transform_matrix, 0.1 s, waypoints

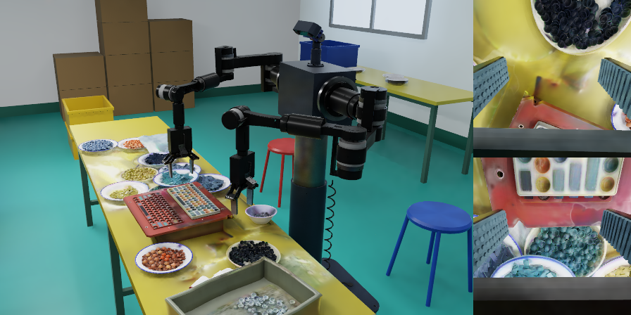R 530 -145 144, 0 -1 -100, 99 12 0, 83. L 409 264 153, 0 1 -100, 83 56 0, 83. Camera 945 1677 899, -32 -88 -34, -94 34 0
right matrix: -0.116 0.993 -0.003 0.530 0.993 0.116 -0.009 -0.145 -0.009 -0.004 -1.000 0.144; gripper: 0.083
left matrix: -0.557 0.830 0.001 0.409 0.830 0.557 0.006 0.264 0.004 0.004 -1.000 0.153; gripper: 0.083

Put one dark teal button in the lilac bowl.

right matrix: 0.129 0.992 0.017 0.575 0.981 -0.130 0.145 -0.196 0.146 -0.002 -0.989 0.091; gripper: 0.084
left matrix: -0.552 0.834 0.000 0.409 0.834 0.552 0.006 0.265 0.004 0.004 -1.000 0.153; gripper: 0.084
